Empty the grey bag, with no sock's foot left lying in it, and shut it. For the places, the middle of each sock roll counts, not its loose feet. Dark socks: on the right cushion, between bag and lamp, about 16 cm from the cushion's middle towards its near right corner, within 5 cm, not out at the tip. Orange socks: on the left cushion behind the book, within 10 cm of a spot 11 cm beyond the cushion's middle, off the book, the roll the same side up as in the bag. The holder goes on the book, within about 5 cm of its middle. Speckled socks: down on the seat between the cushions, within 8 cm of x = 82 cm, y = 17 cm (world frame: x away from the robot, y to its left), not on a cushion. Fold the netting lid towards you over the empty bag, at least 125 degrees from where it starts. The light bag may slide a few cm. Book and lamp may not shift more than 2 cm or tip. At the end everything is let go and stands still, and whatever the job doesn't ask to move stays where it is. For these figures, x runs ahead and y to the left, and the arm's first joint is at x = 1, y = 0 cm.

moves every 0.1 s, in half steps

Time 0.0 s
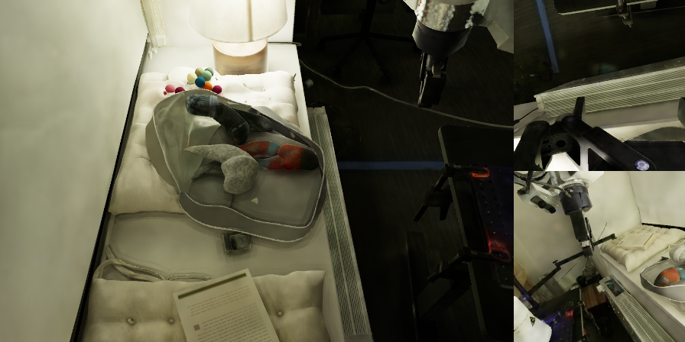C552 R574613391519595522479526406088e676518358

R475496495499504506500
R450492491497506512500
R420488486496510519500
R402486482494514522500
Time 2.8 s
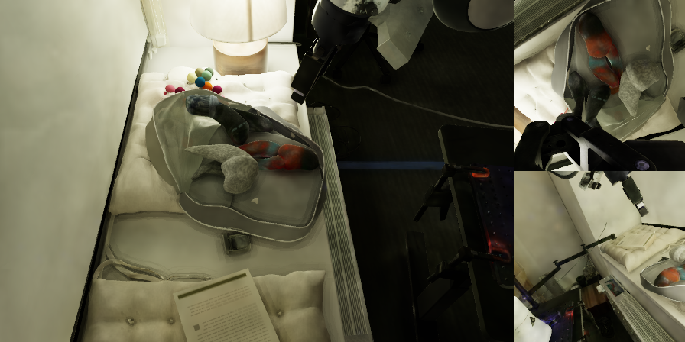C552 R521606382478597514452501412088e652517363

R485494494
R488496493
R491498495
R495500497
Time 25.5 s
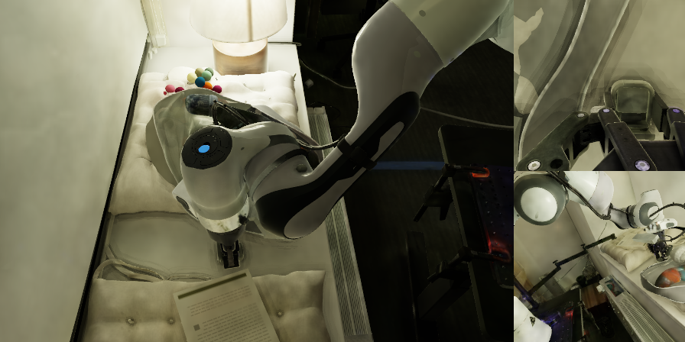C552 R488686347504600505514504401039e588564370

R503502502500500500462
R503502502500500500462
R503502502500500500462
R503502502
R503502502
R503502502
R503502502
R502486501
R502470501
R502452501
R503436499
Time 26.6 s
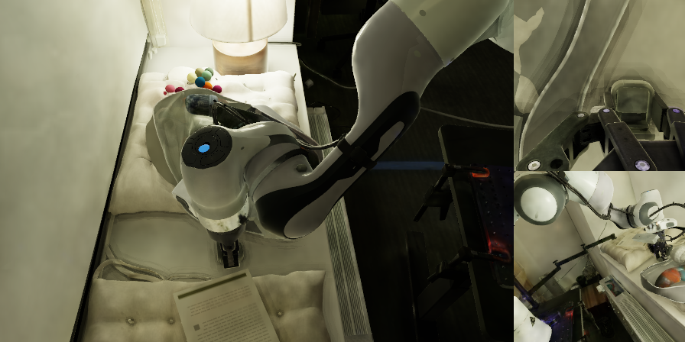C552 R487685348504600505514504401039e588564370

R504402498
R509374496
R520348493
R528332491
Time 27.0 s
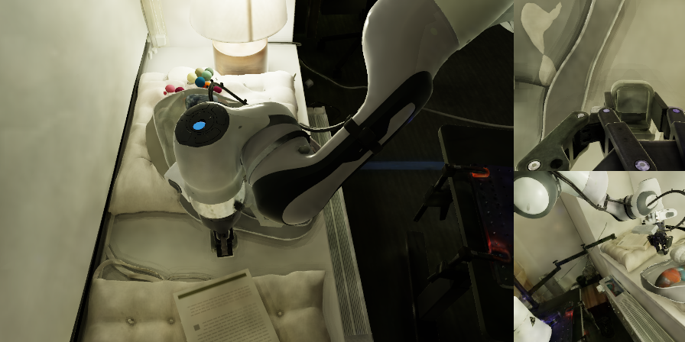C552 R485672348502600505512505401039e591558369

R533344492499498495490
R536362494499496495490
R535406495498496492490
R535442495498496492490
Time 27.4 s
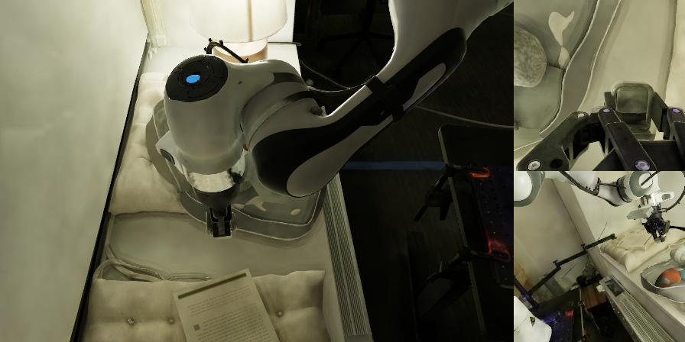C552 R485655347501600506511506401039e595551368

R533468496498496492490
R531480495497494494490
R528480496497494494490
R525476494497494494490
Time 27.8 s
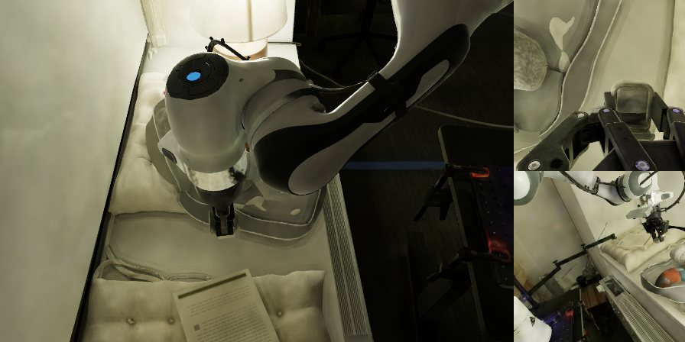C552 R487655347503600505512505401039e596550369

R521474496499496495490
R515478497
R510486499
R504496500
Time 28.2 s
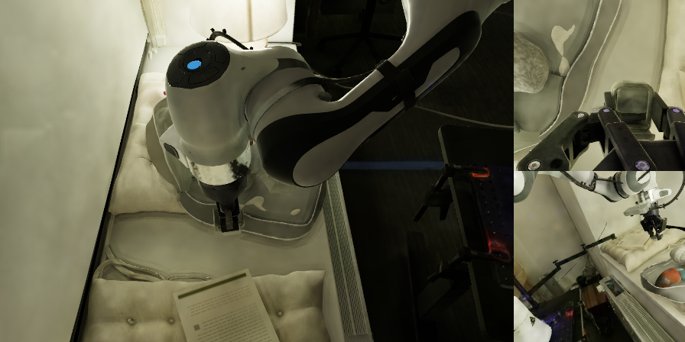C552 R489652346504600505514504401039e598548369

R502504501
R499506502
R497506501
R496504500
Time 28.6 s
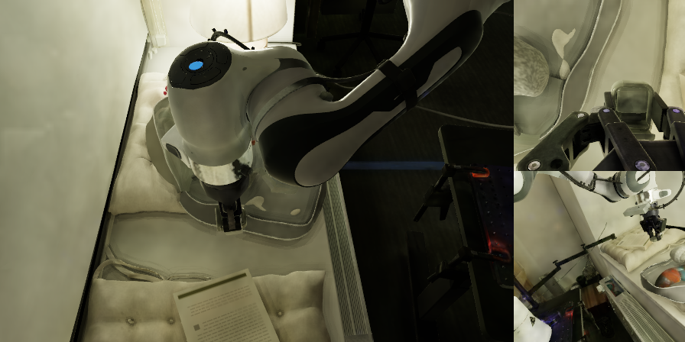C552 R490652347505600505514504401039e598548369

R494502499
R494502499
R494502499
R494502499
R494502499
R496500472498500503490
R497498447497502505490
R498498417495502509490
R501498401497504510490
R503498397497504510490
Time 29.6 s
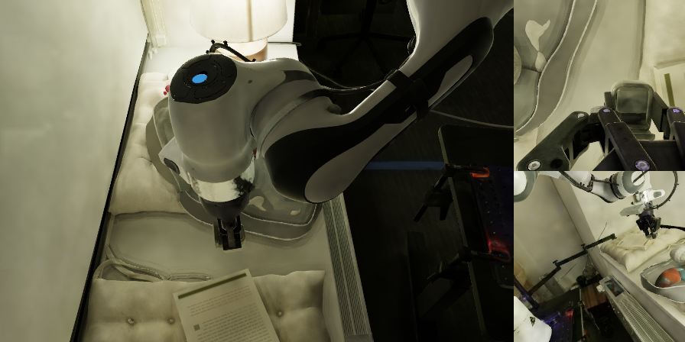C552 R490651336502600503515502401039e598548366

R506498399497506510490
R504496403498506511490
R506496406498508511490
R506494406498508511490
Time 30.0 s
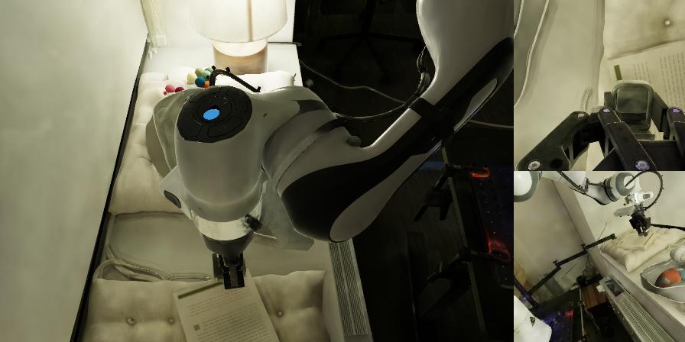C552 R490651321498600500515501401039e598548362

R505494405498506511490
R505494408498506511490
R503508416498506511490
R502520429499506509490
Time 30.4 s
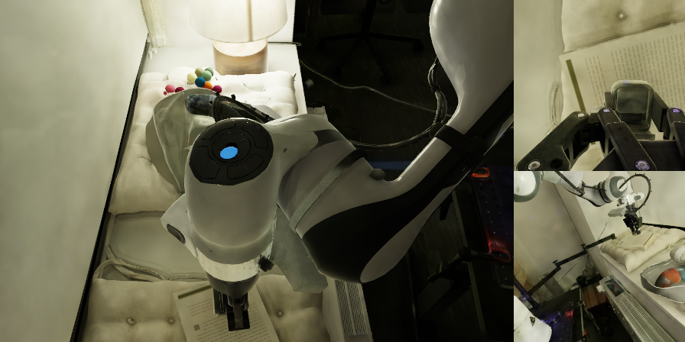C552 R492650307495600498514499401039e598548357

R499528443499506509490
R494526466502506508490
R491532483503506506490
R491534495504506505490
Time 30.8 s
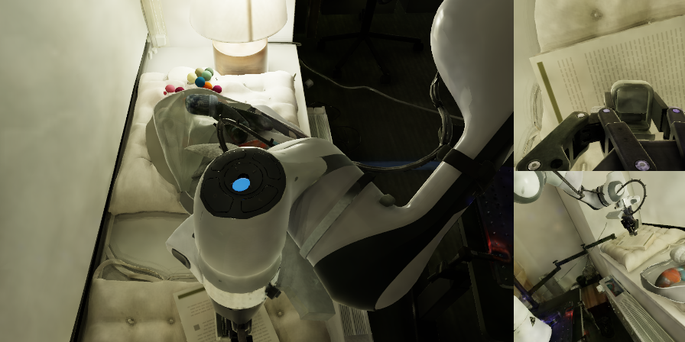C552 R492653301494600497514497401039e597549355

R491536499504504505490
R490534501504504505490
R491532499503504506490
R491526499503504506490
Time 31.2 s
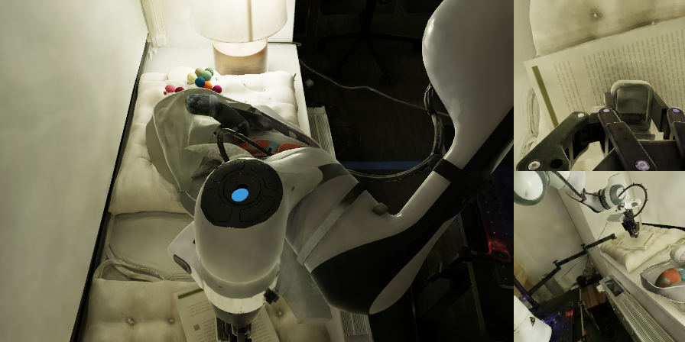C552 R492657301494600496514497401039e596551355

R492524498506504506490
R493524500506504506490
R491520499506504506490
R491518499504504505490
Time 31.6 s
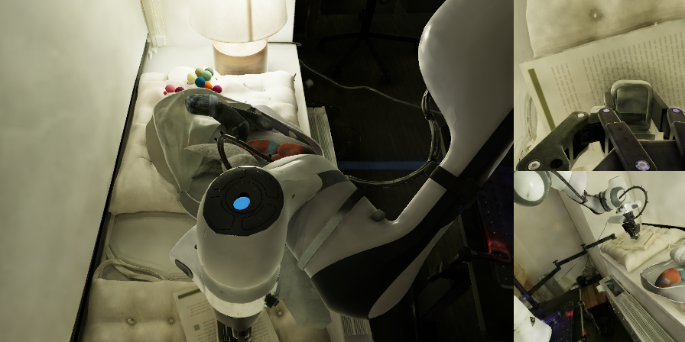C552 R492659301494600496514497401039e595551355

R491514499504504505490
R491510499504504505490
R491508499504504505522
R491506499504504505522
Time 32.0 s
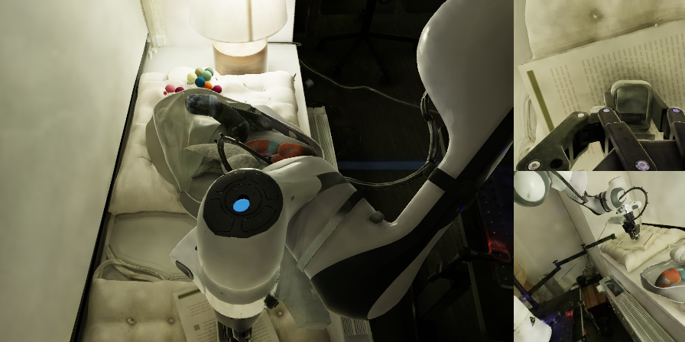C552 R492660301494600496514497401042e595552355

R491506499504504505522
R491506499504504505515
R494506499502504504505
R496504500
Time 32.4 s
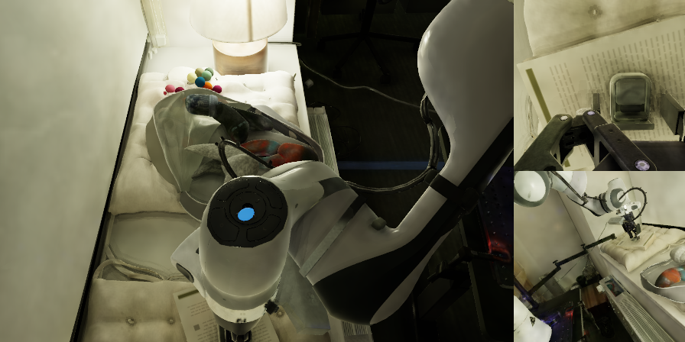C552 R491661300492600498512499401061e595552354

hold
hold
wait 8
R503470502
R505442503
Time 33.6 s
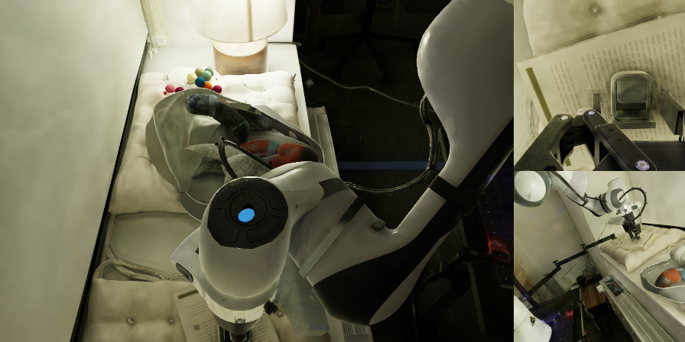C552 R491660301491600498511499401060e595552354

R508420521497510501500
R515406537497520498500
R524416558495534497500
R529432573493542496500
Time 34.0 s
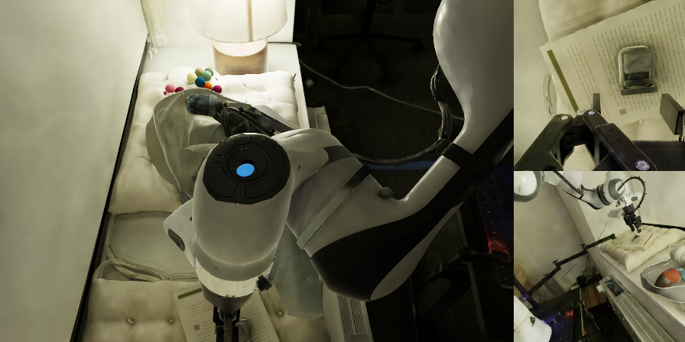C552 R487649305487599497501498400060e599547356

R536450581491548495506
R538460585491550495506
R538466585490552497507
R535468583489552498500
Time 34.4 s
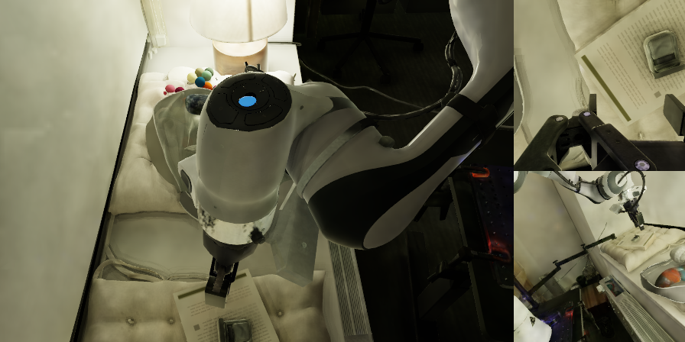C552 R488642317487599497477493403068e603541360

R536474581491552499500
R535478583490554501500
R535484583490554501505
R535488586488554500505
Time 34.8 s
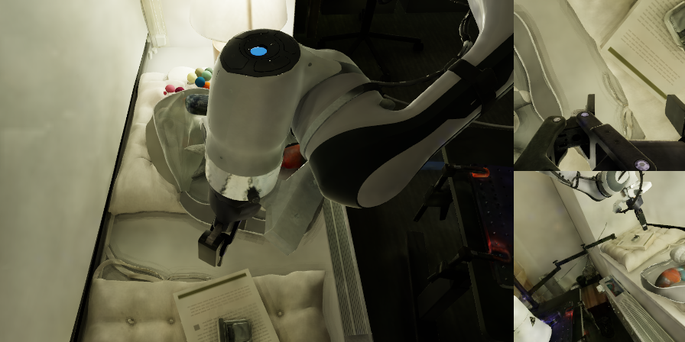C552 R489639329484599496452489413071e608537363

R537492587488552500506
R536496589488552500500
R537498587488554500500
R537500587490554501500
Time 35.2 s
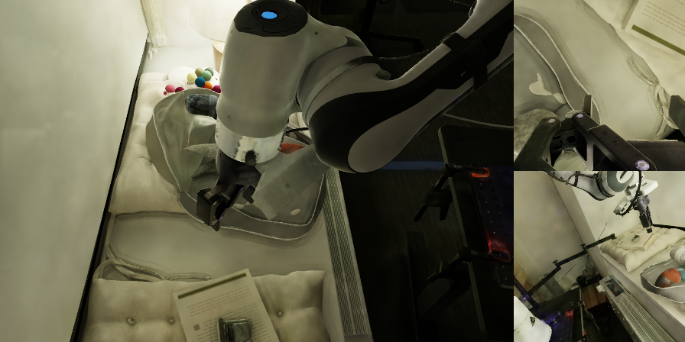C552 R490639343482598496431485429076e611534365

R536502584489554503505
R537502582489554503505
R537502582487554502511
R537502582487554502508
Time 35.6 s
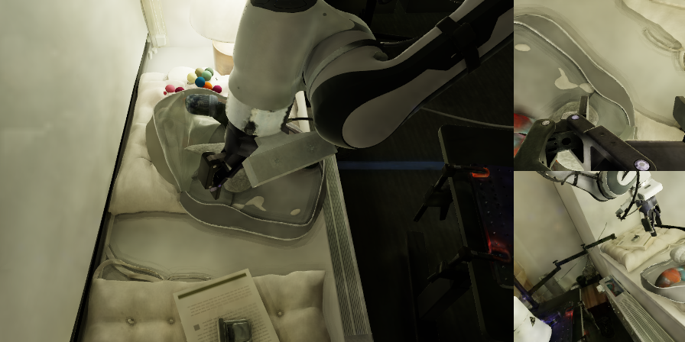C552 R491640356479598497416481450085e614532367

R535502583487554502506
R533502578487550502500
R530502555490538501500
R529502545491532499500
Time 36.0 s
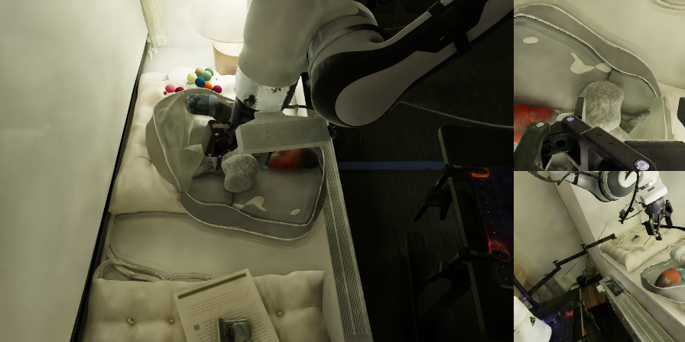C552 R492640368477597499407478471088e616531369

R529500538491530499500
R526500534493528500500
R527500532493526500500
R526500522493520500500
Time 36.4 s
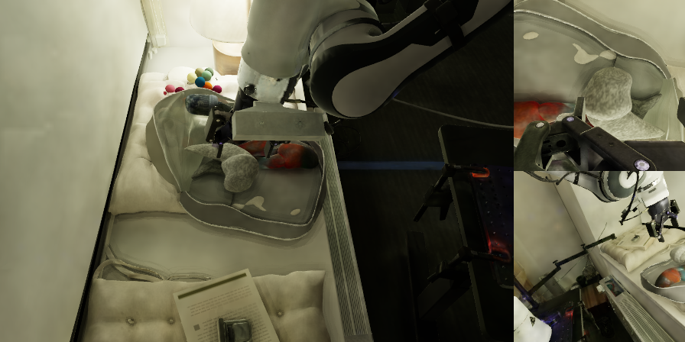C552 R493640374476597500404477484088e617531370

R525500517493516500500
R524500514493514500500
R524500514494514499500
R525500517496514500500
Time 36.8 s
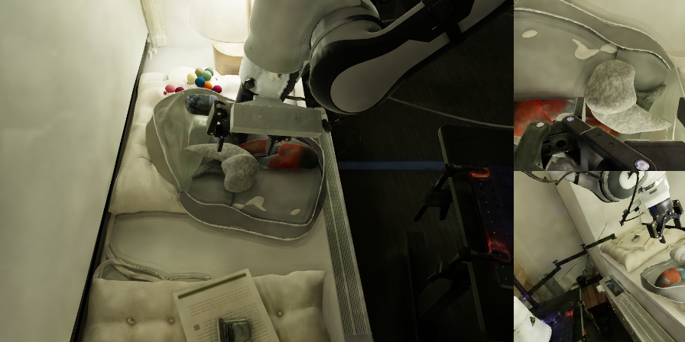C552 R493641377476597500403476490088e617530371

R525500517496514500500
R523500511496512500500
R524500507496508500500
R522500502496506500500
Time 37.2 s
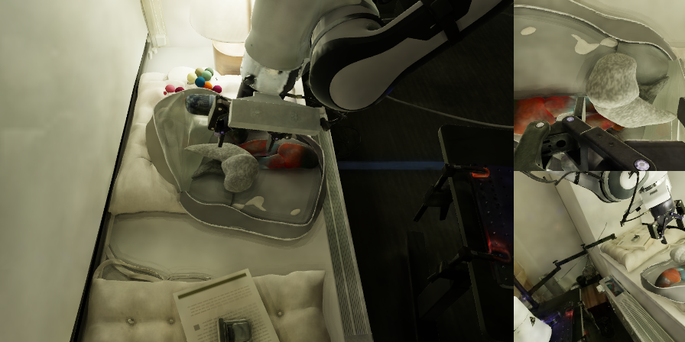C552 R493641379475597501403476494088e617530371

R522498499496504500500
R523498497496504500500
R523498497496504500500
R520498498
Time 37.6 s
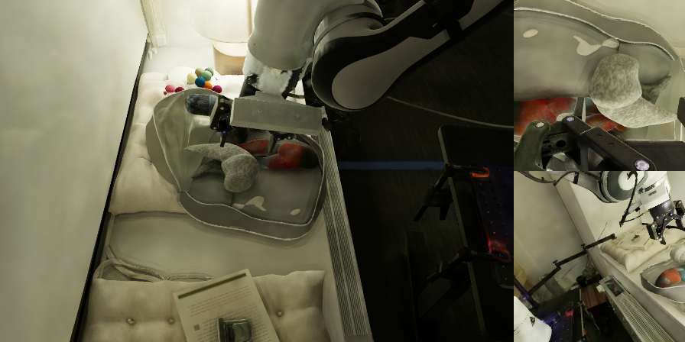C552 R495641379475597500403475496088e618530371

R514498499
R508498498
hold
hold
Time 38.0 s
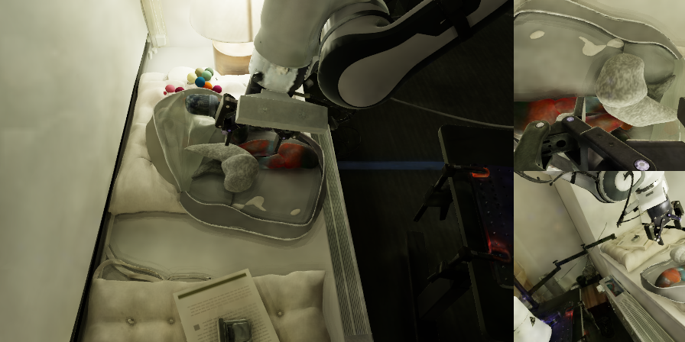C552 R497640379476597500403476497088e620529371

R497502498
R496502500
R496502500
R496502500
R496502500
R496502500
R496502500
R496502502
R490524501
R485546503500496500500
R478568501
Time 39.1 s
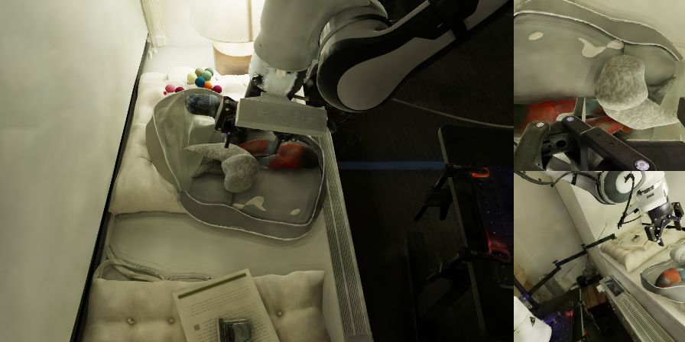C552 R496643378475597499403475497088e618530371

R476582502499494497500
R475578504
R472566504
R470556503
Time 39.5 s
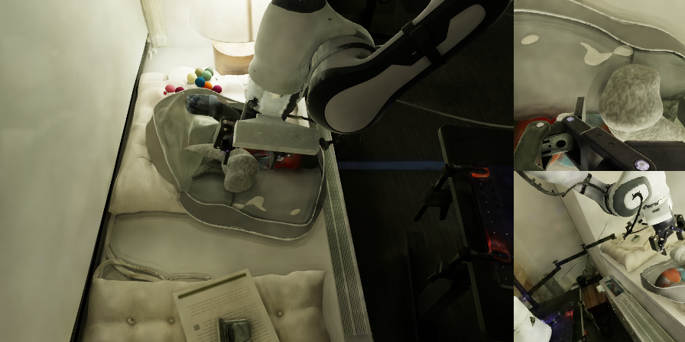C552 R495654378476597498403476496088e612534372

R472550504
R472548504
R474550505
R476536505
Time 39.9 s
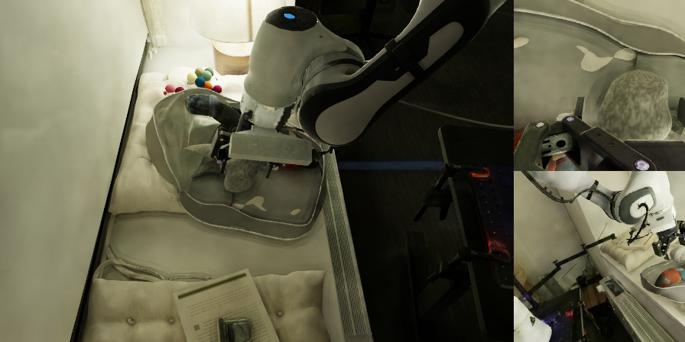C552 R493661378476597497403476496088e608537373

R481522505
R484510504506496501460
R485502505506496501460
R488500505506496501460
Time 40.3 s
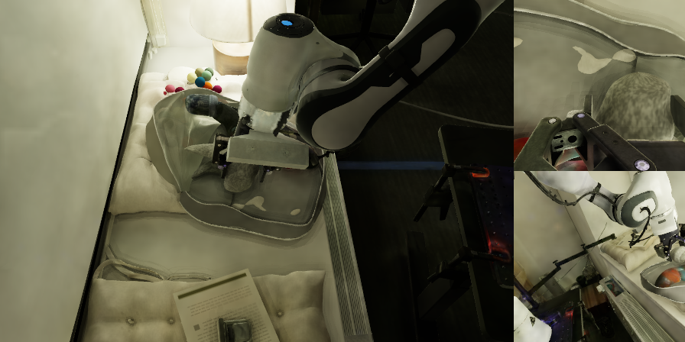C552 R492662378476597497403476496069e607539374

R490502506504496500460
R492504505505498499460
R495506504504500498460
R498506503503500499460
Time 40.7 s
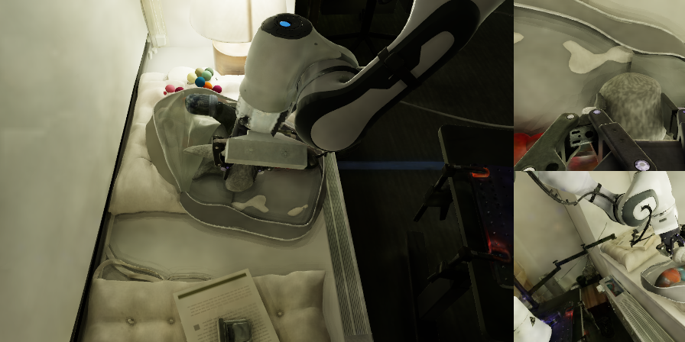C552 R490662378475597498403475493052e606539373

R501506503501502498460
R502504501499502497460
R503504502499502497460
R503504502
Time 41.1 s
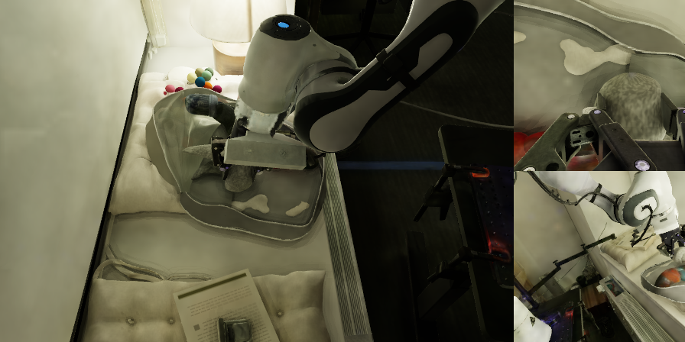C552 R490662378475597499403475493052e606540373

R504504500
R504502500
R504502500
R504478498
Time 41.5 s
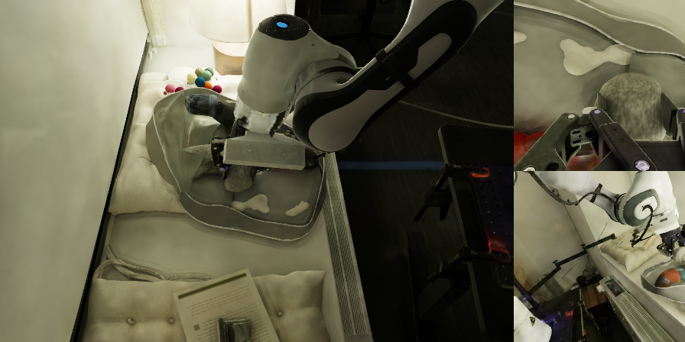C552 R490662379476597499403476494052e606540373

R503456495
R503418490
R502382485
R504368481
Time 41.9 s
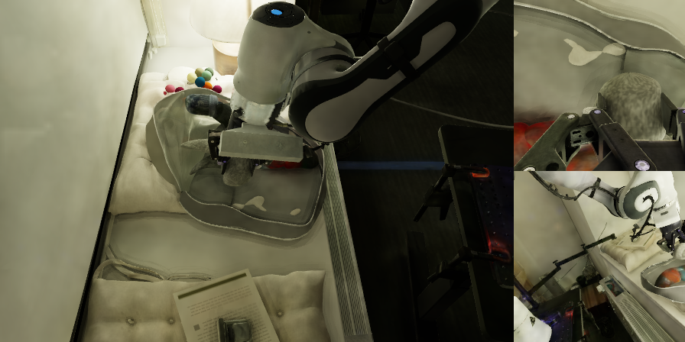C552 R489656379478597499403478494052e607538373

R506368478
R509402477
R509438480
R510466483
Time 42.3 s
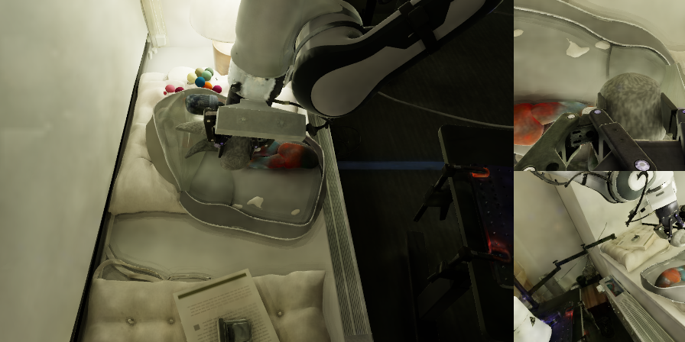C552 R489644378477597500403477494051e612534371

R509480484
R509482484
R508482486
R509482489
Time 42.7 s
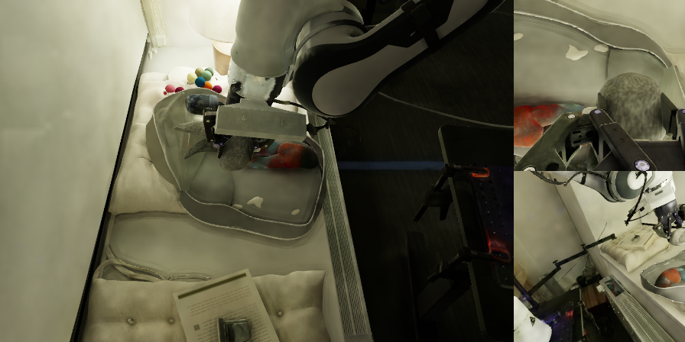C552 R489643377477597499403477494051e613533371

R510488494
R510494499
R506498501
R503502502
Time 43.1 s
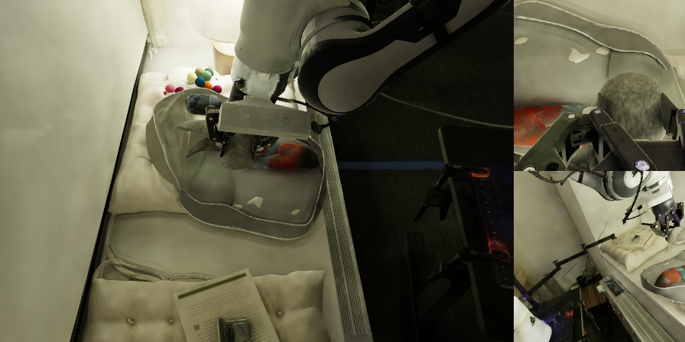C552 R491641376477597499403477494051e614532370

hold
R498502503
R496502502
R495500501
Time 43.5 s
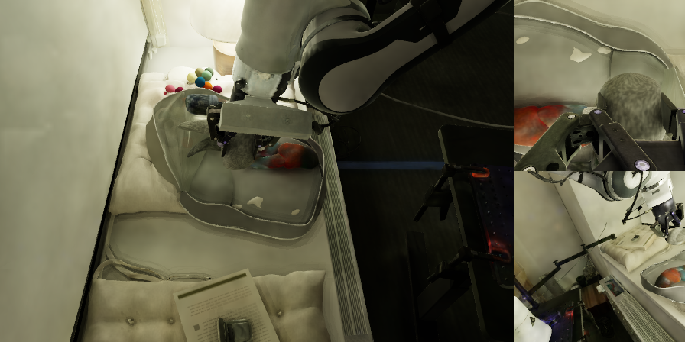C552 R491641376477597499403477495051e615532370

R496500500
R496500500
R496500500
R496500500
R495500501
R477502480499492502490
R457502458499486502490
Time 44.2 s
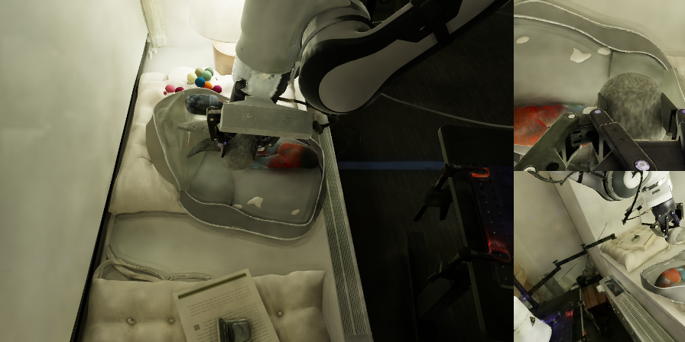C552 R490641375477597498403476492051e614532370

R437504437499480502490
R424510428500478500490
R416514425501476498490
R434516447501482498490
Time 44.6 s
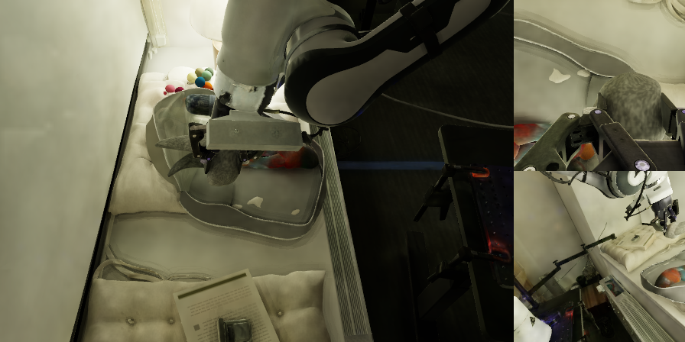C552 R483640364475597494405475483051e610536369

R430518449503480499490
R430518449504480498490
R422518440505476499490
R433516451505482499490
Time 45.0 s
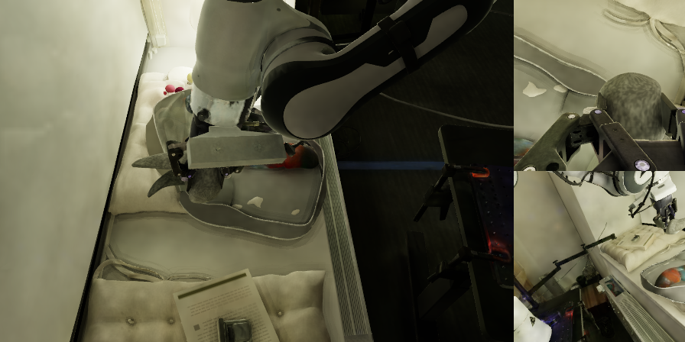C552 R475641356476597491407474473051e604541368

R432530450505478499490
R431544452505476499490
R434546459505476499490
R436562462505484499490
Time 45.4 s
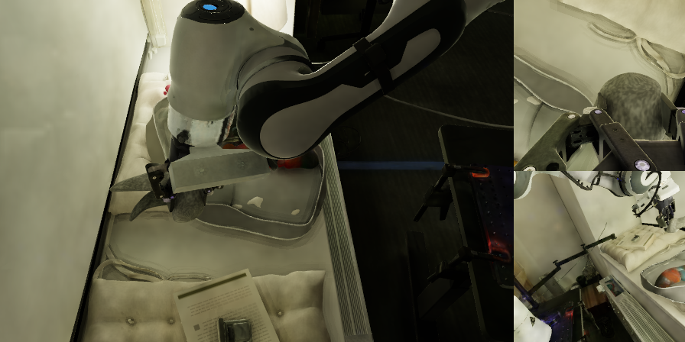C552 R468645349477597488411474463051e597549367

R440572467505490499490
R447586476505496499490
R453594481505498499490
R461600491506498501490
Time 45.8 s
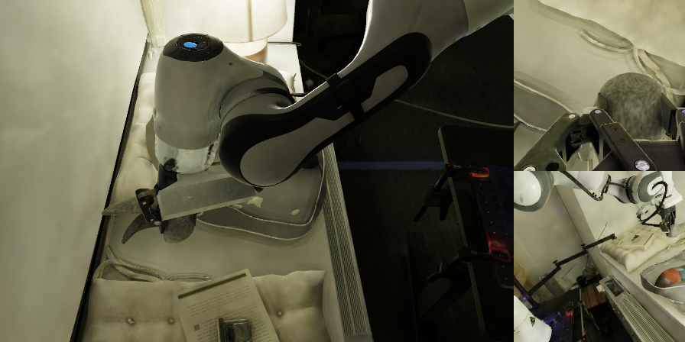C552 R464656344479597487411475461051e591558366

R464600498506500501490
R468572500507500504490
R467566501509500505490
R469558501509500505490
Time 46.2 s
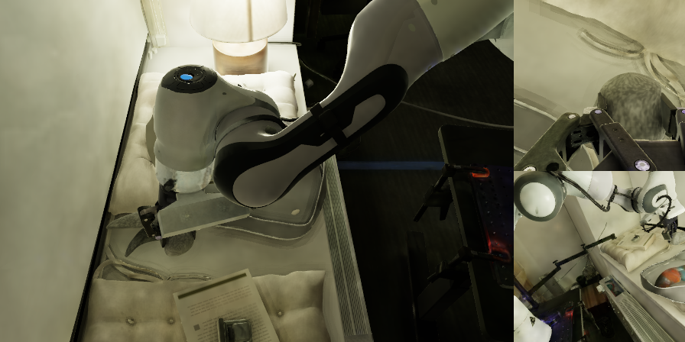C552 R462667344480597487411476461051e587565366

R470556499509500505490
R474548501509500505490
R474544501509498505490
R476540502509498505490
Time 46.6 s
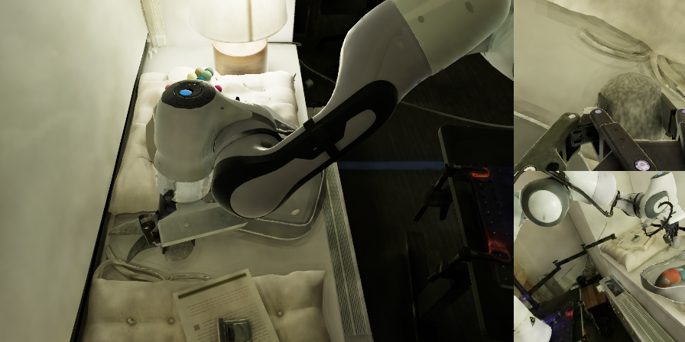C552 R461672344480597487411476461051e586569365

R476536502509498505490
R477534500509500505490
R478534501509500505490
R478532501509500505490
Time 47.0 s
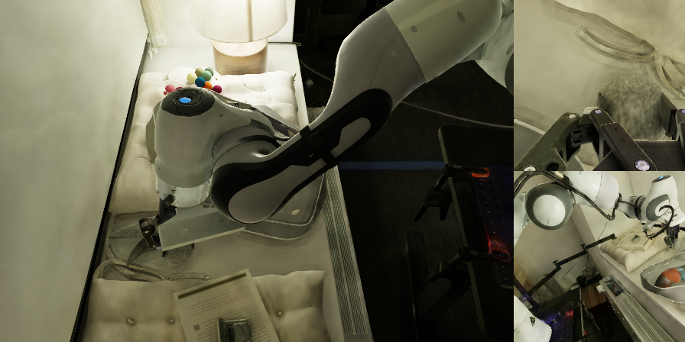C552 R461676344480597486411476461051e585572365

R478532501509500505490
R478528501509500505490
R480522502509498505490
R481518500509498505490
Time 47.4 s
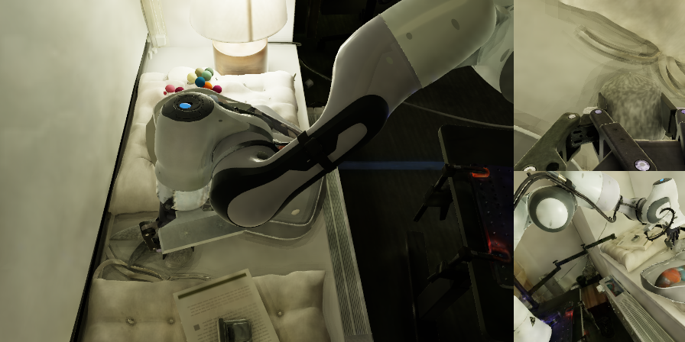C552 R460678344480597486411476461050e584573365

R481514500509498505537
R483512502509500505537
R483512502509500505537
R487514499507500504529
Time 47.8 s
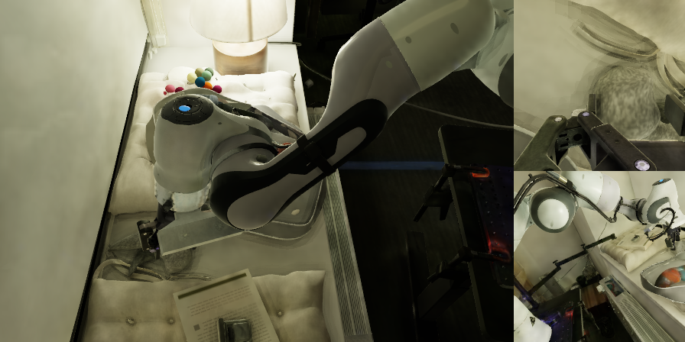C552 R459678344479597488412476460073e584574364

R491512499505502503519
R496508500502502501509
R498504503
R500498504
